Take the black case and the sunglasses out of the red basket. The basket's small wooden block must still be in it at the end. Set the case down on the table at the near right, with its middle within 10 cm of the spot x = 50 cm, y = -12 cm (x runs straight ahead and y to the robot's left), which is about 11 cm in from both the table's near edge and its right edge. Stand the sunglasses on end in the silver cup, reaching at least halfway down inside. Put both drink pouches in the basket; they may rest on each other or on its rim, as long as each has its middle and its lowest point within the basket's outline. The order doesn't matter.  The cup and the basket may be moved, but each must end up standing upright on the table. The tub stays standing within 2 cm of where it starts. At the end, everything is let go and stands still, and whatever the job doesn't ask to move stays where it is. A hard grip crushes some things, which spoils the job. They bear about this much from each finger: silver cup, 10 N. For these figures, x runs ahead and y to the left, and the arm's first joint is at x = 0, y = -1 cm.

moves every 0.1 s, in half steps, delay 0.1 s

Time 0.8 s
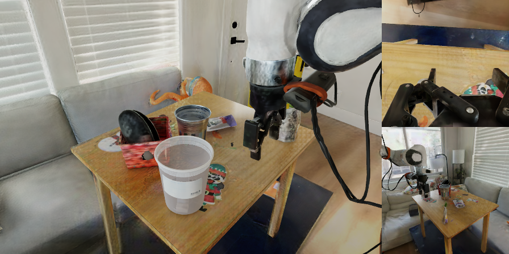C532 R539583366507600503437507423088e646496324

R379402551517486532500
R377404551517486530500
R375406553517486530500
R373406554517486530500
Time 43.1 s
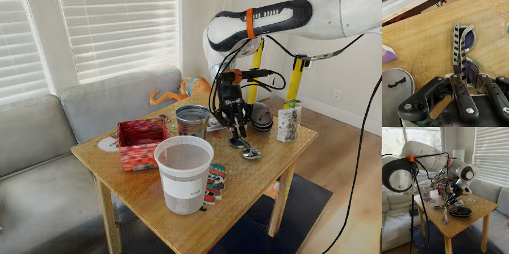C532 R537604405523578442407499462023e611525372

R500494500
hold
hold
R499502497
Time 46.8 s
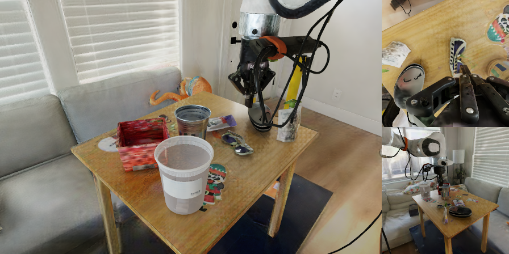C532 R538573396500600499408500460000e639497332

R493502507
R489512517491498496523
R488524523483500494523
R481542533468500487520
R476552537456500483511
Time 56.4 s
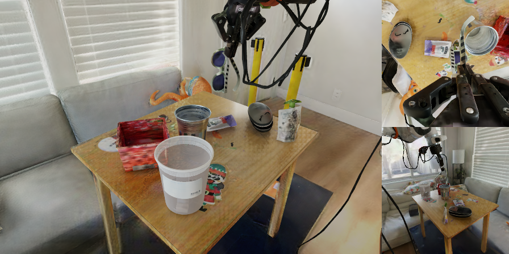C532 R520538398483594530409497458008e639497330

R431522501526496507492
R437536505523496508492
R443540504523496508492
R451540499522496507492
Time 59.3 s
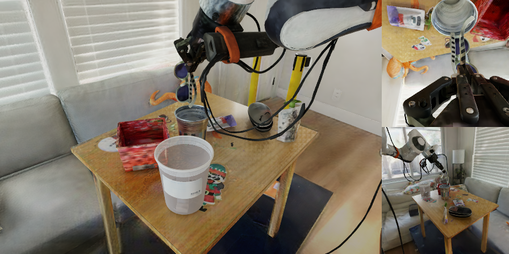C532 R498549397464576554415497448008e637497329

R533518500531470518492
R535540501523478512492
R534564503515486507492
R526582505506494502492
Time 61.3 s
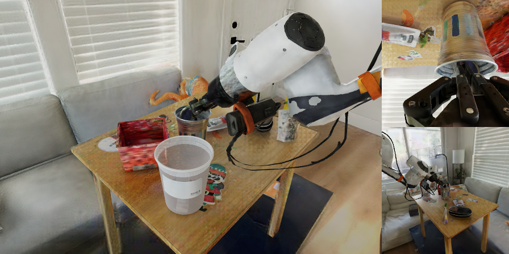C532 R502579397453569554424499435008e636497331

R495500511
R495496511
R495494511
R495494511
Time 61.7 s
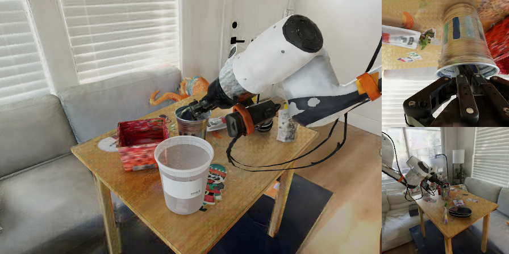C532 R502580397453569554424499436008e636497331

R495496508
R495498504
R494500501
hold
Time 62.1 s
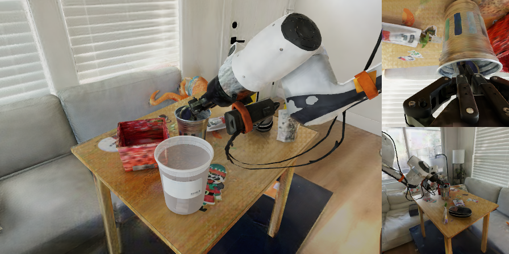C532 R501579398453569555423498436008e636498332

hold
hold
hold
hold
R503500499500500500514
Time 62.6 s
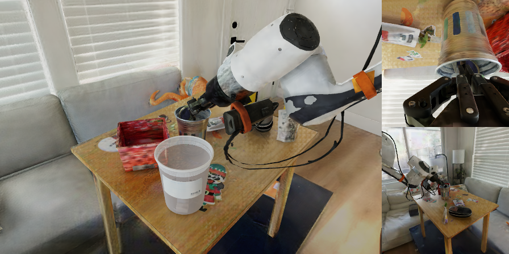C532 R501579398453569554423498436008e635498332

R503500499500500500514
R503500499500500500514
R503500499500500500505
hold
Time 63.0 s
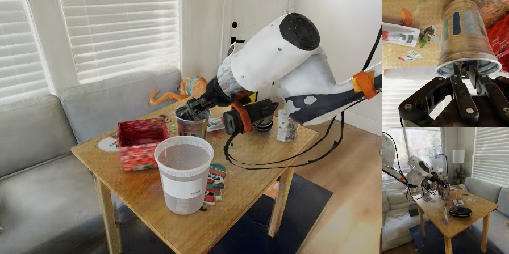C532 R501579398453569554423498436022e636498332

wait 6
R512484489
R521466478
R529448469497498493500
R537438462495496490500
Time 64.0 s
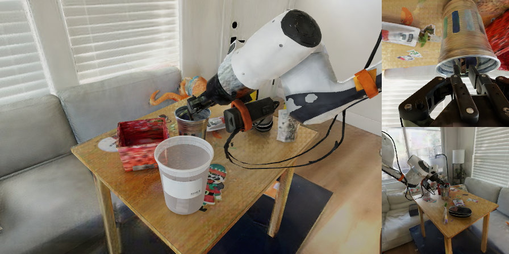C532 R501576397452570553423497436022e637497330

R536444466489492476500
R532454476483490468500
R534466488479482463500
R532472499477476462500
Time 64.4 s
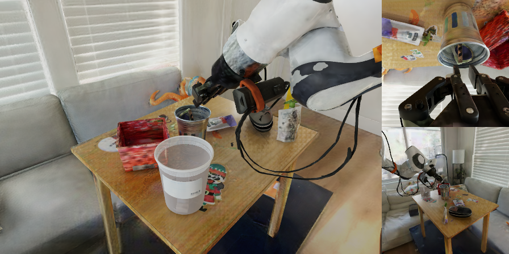C532 R506568393459579546426501433022e642496326

R547480509481468466500
R562486514483460470500
R578488515487456475500
R590488515490452479500
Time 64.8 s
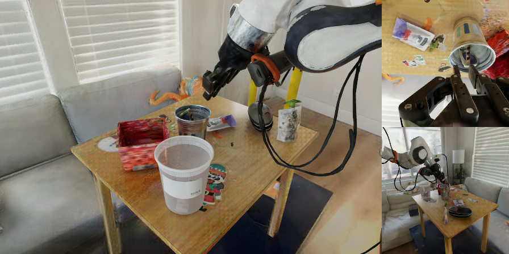C532 R514566397465588532438505421022e644496326

R572490503493462486500
R577494499493462488500
R583498496493460488500
R572500492494466491500
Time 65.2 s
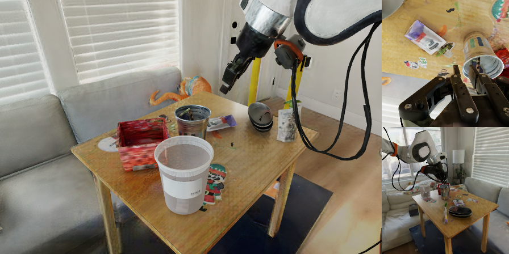C532 R525564401466591524455506411022e650496324

R579498496494464491500
R585498498493460493500
R573498494494464494500
R579498499493462496500
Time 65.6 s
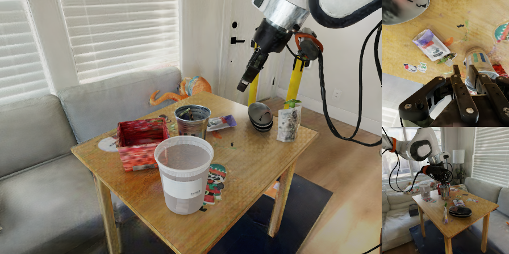C532 R536563404466592517471506405022e655496323

R583498496493460496500
R571498493493464496500
R576498497493462496500
R580498497493460496500
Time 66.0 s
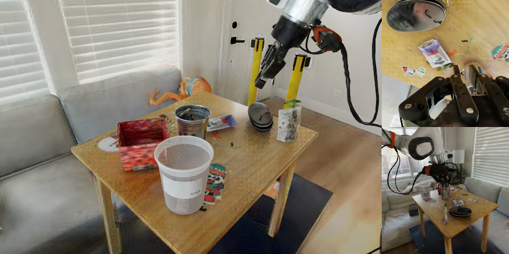C532 R548562407466594510488506401022e661496322

R572500496492462497500
R577498499492462497500
R578500500492460497500
R574498500492462497500
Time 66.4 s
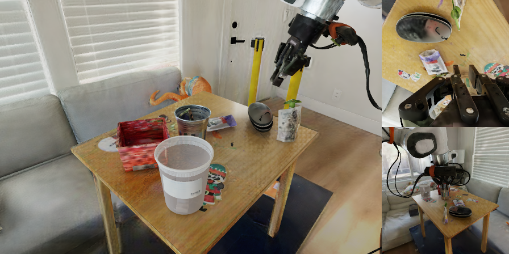C532 R560562410468595502506504400022e665497322

R570498502493466500500
R558496502493470500500
R549496501493474500500
R539496499493478500500
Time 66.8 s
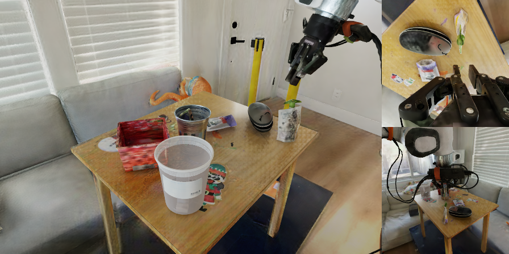C532 R571563413469595496519503402022e668497322

R530496498496482500500
R523496498496486500500
R518496497496490500500
R518498497496492500500
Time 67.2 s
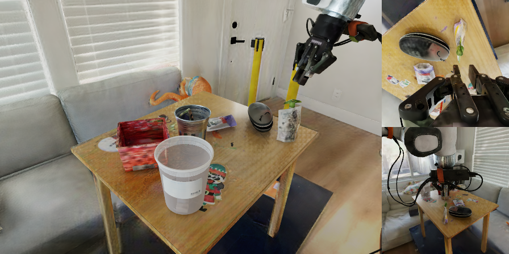C532 R576563414469595494525502403022e669498322

R518498497496492500500
R520498499496492500500
R519498500496492500500
R514498497496494500500
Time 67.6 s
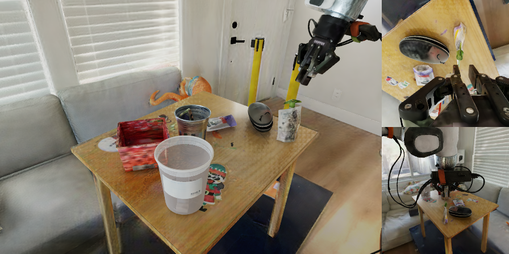C532 R578564415469595493527501404022e669498322

R508496495497494501500
R504496493497494501500
R503494492
R503496492
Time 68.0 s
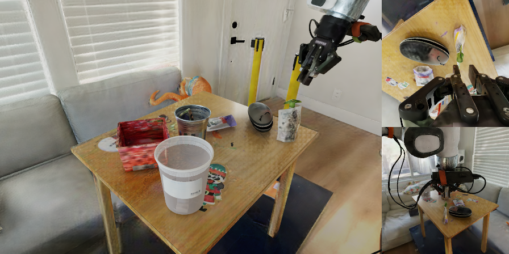C532 R579564415469595493527501404022e670498322

R503496492
R502496494
R499496494
R498496496
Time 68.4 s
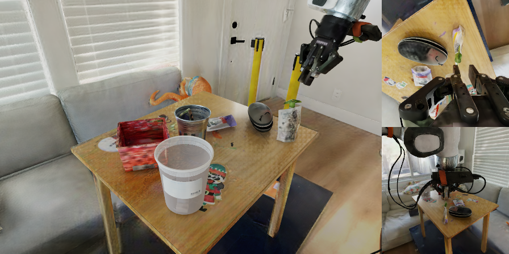C532 R579564415469595491529500404022e670498323

hold
hold
hold
hold
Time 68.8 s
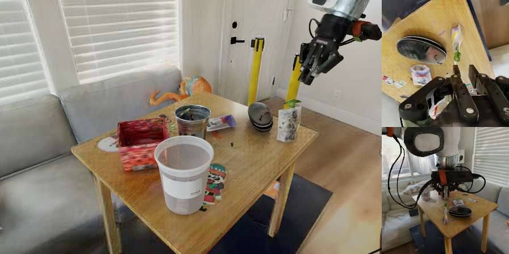C532 R579563414469595491529500404022e670498323

R494520501500500500524
R488540500500500500524
R485554497500500500522
R480564501500500500512
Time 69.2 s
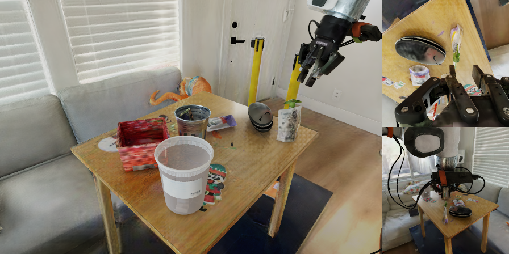C532 R579566413470595490530499405043e670498323

R477564502
R476558504
R482542505
R484538506
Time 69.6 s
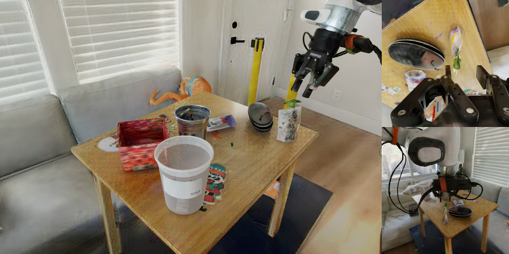C532 R577573413471595489530498405046e668497324

R485534505
R485534505
R485530505
R487530506
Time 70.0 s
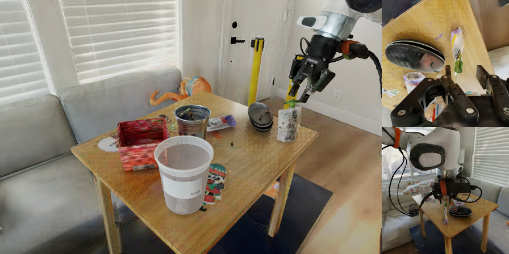C532 R576576413471595489530498405046e667497325

R487528506
R487530506
R487530506
R488526504
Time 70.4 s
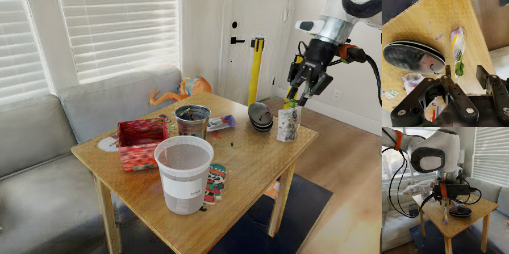C532 R575579412470595489530498405046e667497325

R490520505
R491514506
R491512506
R493512507
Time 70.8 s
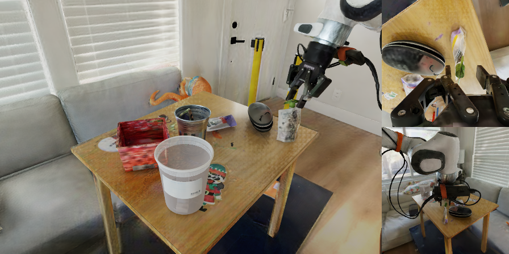C532 R575580412471595489530498405046e667497326

R493512507
R494512506
R496508502
R499504502
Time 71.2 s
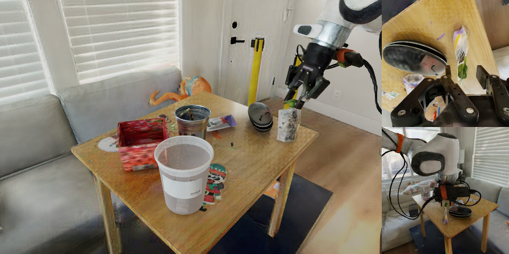C532 R574581413469595490530499405046e666497326

hold
hold
hold
R500500500500500500460
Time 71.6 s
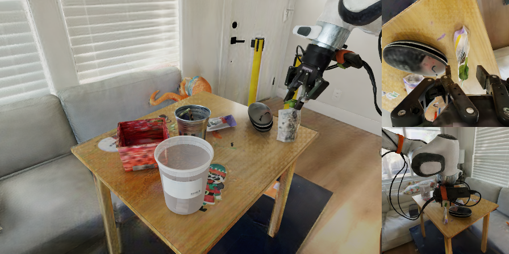C532 R574581413469595490530500405046e666497326

R500500500500500500460
R500500500500500500460
R500500500501500498467
R500500500501500498477
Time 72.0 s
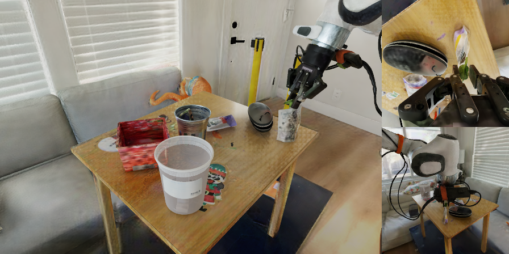C532 R574581413469595490530500405020e666497326

R500500500501500498480
R500500500501500498480
R502500501500500500480
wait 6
R501478498
R499458497
R499436487500504500490
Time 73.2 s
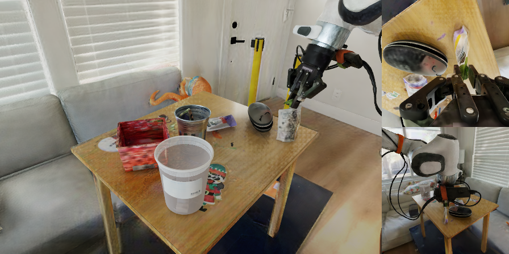C532 R573581413469595491530500405019e667497325

R500422474498508499490
R502410442496522500490
R503406414494532498490
R494406394491542499490
